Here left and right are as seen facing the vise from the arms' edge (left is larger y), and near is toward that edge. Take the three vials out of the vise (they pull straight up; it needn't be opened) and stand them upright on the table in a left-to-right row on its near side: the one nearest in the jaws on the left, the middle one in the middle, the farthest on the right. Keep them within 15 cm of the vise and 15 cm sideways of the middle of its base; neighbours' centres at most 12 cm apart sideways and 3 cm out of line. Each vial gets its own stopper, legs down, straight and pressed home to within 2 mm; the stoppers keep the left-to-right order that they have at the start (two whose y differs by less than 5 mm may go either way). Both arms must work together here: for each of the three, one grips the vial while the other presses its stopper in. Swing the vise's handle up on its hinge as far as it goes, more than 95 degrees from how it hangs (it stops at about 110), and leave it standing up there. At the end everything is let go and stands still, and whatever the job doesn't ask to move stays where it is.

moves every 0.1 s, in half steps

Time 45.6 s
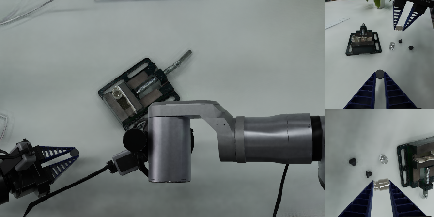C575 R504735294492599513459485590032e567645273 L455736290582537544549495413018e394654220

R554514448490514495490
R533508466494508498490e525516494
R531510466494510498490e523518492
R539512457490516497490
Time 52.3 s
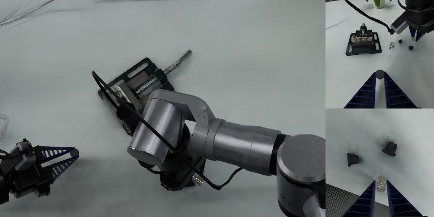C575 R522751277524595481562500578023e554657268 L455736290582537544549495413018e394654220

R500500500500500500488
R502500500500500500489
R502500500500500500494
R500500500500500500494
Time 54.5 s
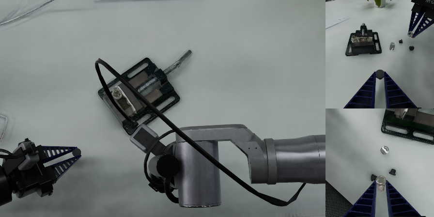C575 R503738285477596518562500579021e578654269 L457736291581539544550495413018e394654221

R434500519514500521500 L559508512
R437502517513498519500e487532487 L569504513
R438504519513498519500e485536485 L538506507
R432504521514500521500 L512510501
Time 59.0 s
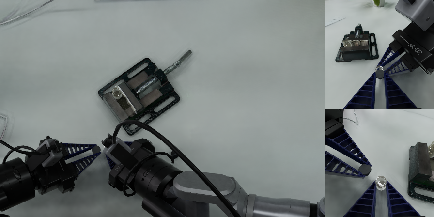C575 R469750296433556549560500580020e574682247 L466739293581538544550495413018e397658223

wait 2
L512500505
L519500511
L521500512
L516504507
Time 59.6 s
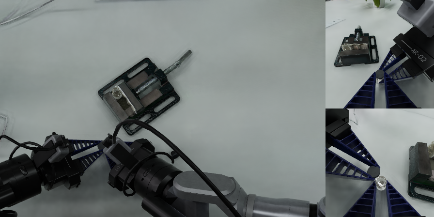C575 R469750296433556550560500580020e574682247 L470739295581538545550495413018e398659224

L512504505
L510504503
L510504505
L506504502
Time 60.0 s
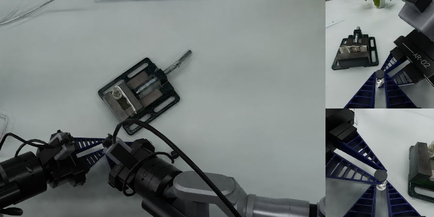C575 R469750297433556550560500580020e574682247 L472739296581538544550495413018e399660225

L502508500
L498514498
L498510498
L496506496
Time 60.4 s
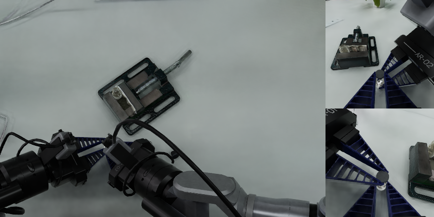C575 R469750297433556550560500580020e574682247 L472740296581538545550495413018e400660226

L496504496
L498504496
L498504498
L496504498
L498504498
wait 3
L498500498500500500490
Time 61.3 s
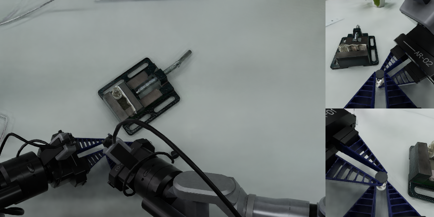C575 R469750297433556550560500580020e574682247 L472741296581538544550495413018e400661226

L498502498
L498508500
L500512500502500500504
L500516500
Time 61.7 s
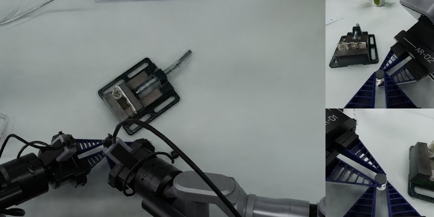C575 R469750297433556550560500580020e574682247 L472742296581538544550496413018e400662225

L500514500500500500490
L498510500500500500514
L498506498500500500508
hold
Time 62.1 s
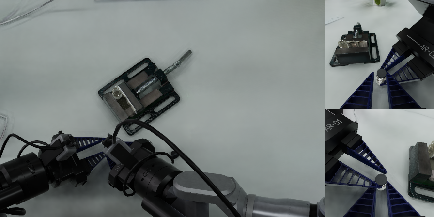C575 R469750296433556550560500580020e574682247 L472744297581538545550496413026e401663226

L502502494
L498486494
L495468492
L494474498
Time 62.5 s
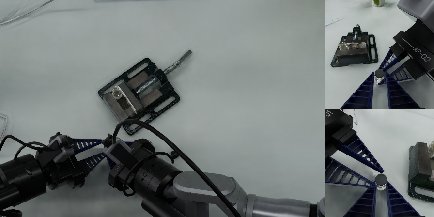C575 R469750296433556550560500580020e574682247 L471741295581538544549496413025e399660225

L500488502
L502496502500500500475
L500498502500500500475
L498504504500500500489
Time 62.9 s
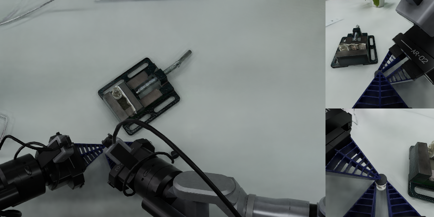C575 R469750297433556550560500580020e574682247 L471740295581538544549496413000e399660225

L498510504
L500512502
L500512500
L500514500
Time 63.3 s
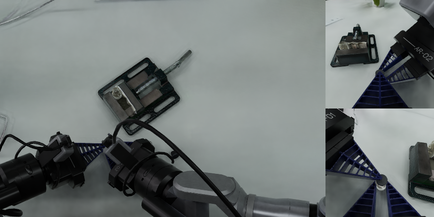C575 R469750297433556550560500580020e574682247 L471742296582537544549496413000e400661225

L500512498
L498516498
L498520498
L498520496
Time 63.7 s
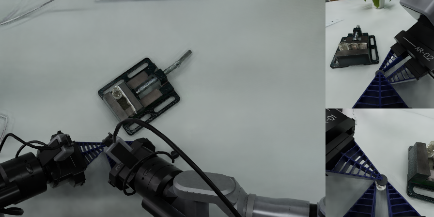C575 R470750297434556550560500580020e574682247 L472742296582536544549496413000e401663226

R498502496 L496520494
R498502494 L494520494
R498500494 L494518494
R496500494 L495518492
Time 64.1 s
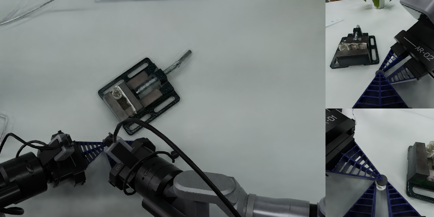C575 R470750297434556550560500580021e574682247 L472742296582536544549496413000e401662226

R496500494 L495518492
R496500494 L495518492
R496500494 L495518492
R498500494 L495518492
R498500496 L495518492
R496500496 L494518494
R496500496 L494518494
R498500496 L495518492
R496500496 L495518492
R496500496 L494494494
R498500496 L494468494
L498472496
L506490500
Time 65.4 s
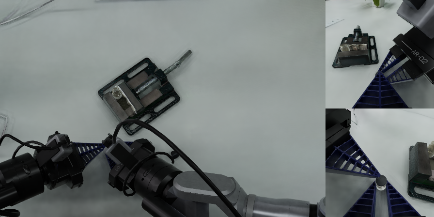C575 R469750297433556550560500580021e574682247 L471739295581538544549496413000e398659225

hold
hold
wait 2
L498508502
L500516502
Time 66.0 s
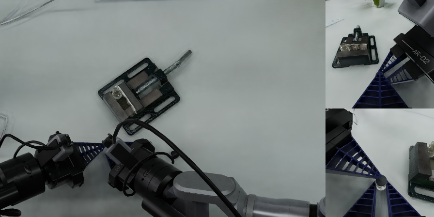C575 R469750296433556550560500580020e574682247 L471740296581538544549496413000e399660225

L500512500
L500510498
L500512498
L500514496
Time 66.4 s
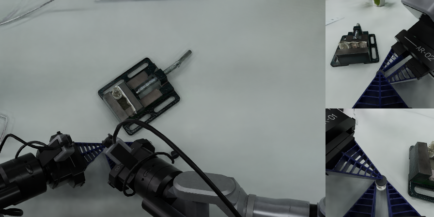C575 R469750296433556550560500580020e574682247 L471742296581538544550496413000e400662226

L498508496
L500510496
L500514496
L498516496
